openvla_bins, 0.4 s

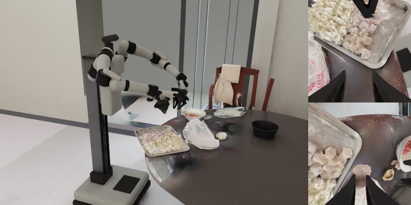R 69 58 1784, 21 67 71, 54 -69 49, 13. L 152 35 1853, -40 86 -30, -75 -12 65, 36. Camera 820, 0 -94 -34

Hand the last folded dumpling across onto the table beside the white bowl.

145 113 129 142 109 107 34 120 117 120 93 84 146 105
